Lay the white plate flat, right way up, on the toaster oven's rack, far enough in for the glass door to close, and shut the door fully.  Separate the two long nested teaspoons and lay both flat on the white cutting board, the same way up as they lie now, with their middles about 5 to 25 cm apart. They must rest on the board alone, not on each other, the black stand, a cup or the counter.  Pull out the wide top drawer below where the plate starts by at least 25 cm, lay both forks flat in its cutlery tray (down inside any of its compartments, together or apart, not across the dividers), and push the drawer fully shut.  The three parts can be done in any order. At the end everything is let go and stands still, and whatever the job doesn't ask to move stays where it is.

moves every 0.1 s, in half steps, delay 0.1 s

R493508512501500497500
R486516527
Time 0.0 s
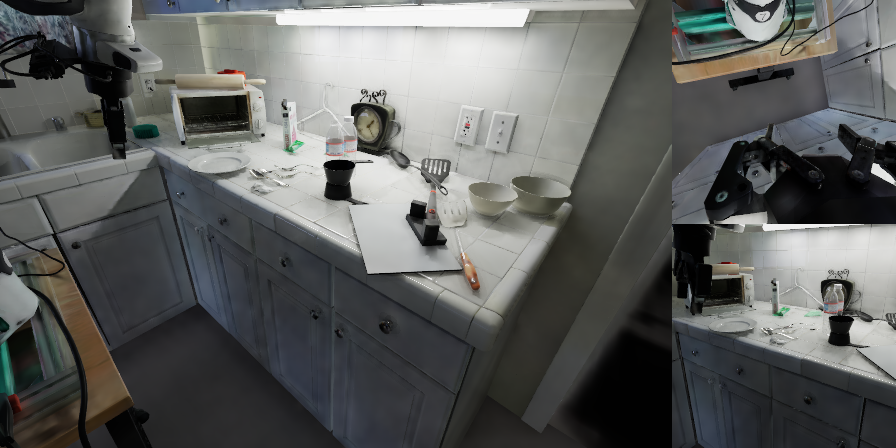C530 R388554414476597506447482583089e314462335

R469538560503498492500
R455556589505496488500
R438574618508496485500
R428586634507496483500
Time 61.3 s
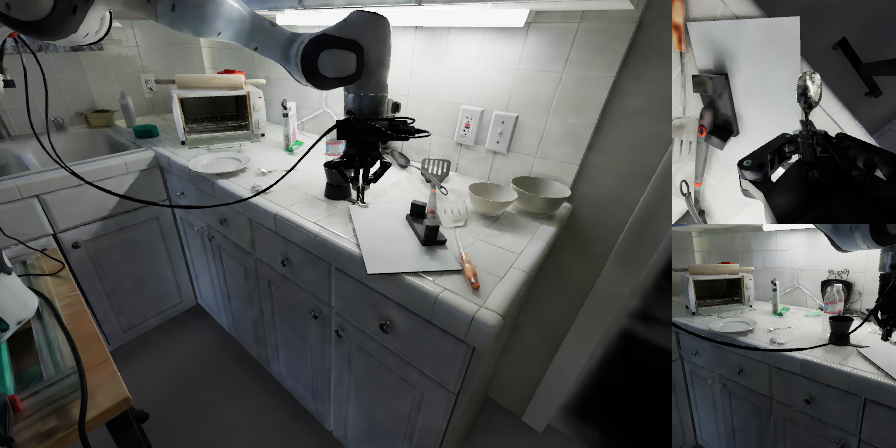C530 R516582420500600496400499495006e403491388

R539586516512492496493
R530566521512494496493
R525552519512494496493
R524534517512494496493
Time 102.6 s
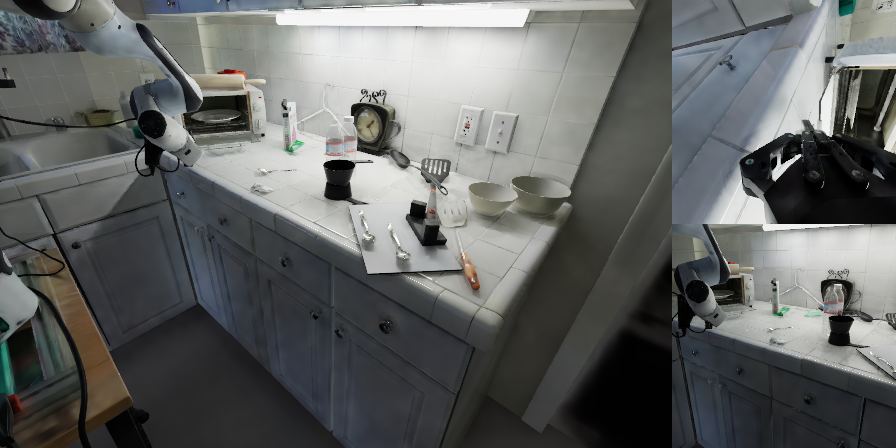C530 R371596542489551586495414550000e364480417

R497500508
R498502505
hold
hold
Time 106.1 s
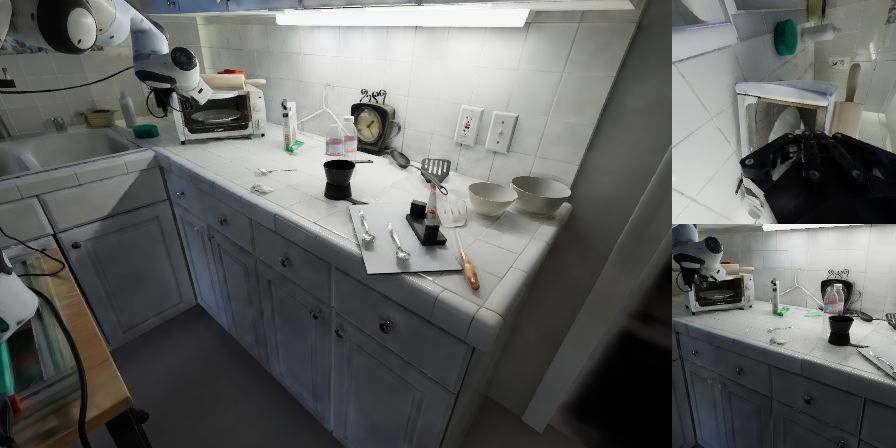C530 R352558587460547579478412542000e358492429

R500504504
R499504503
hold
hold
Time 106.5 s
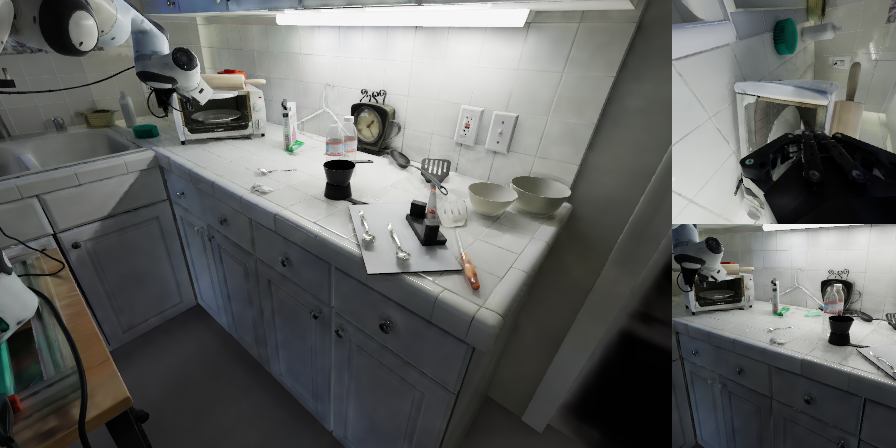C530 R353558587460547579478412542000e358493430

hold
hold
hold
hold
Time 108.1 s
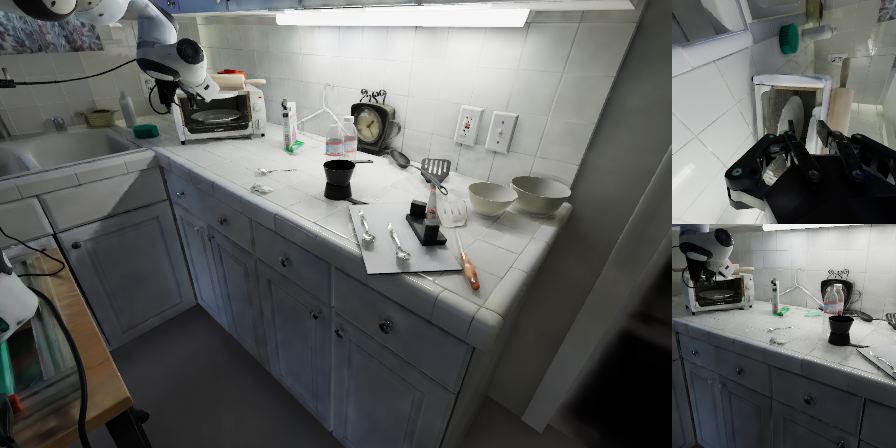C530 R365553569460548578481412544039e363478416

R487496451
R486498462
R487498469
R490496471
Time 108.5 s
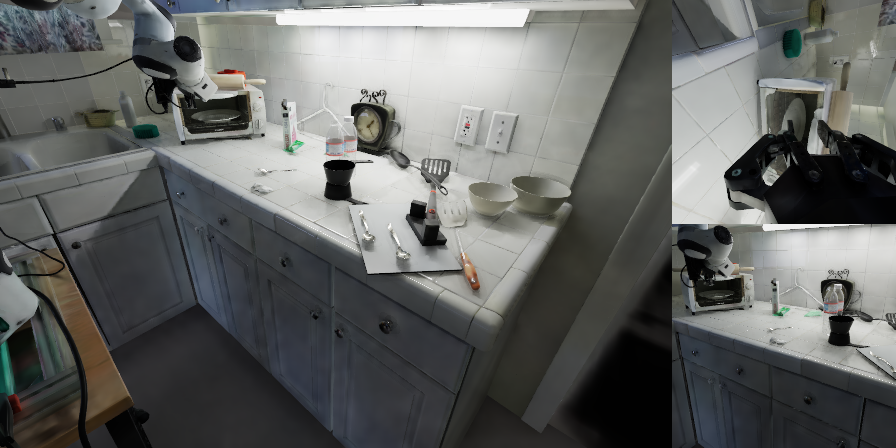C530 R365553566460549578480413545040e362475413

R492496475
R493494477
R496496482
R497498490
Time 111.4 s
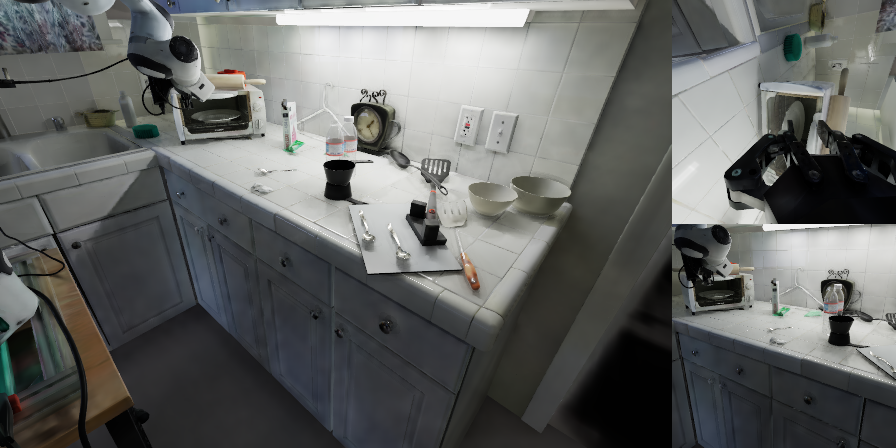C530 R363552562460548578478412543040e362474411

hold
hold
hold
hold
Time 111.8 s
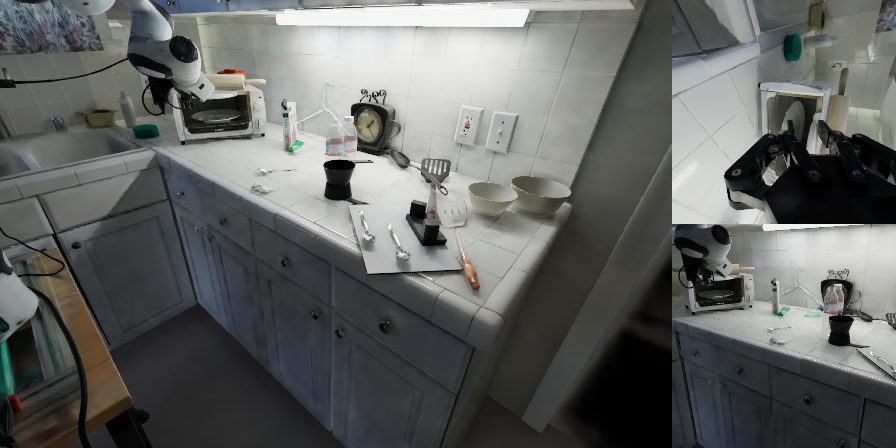C530 R363552562460548578478412543040e362474411

done
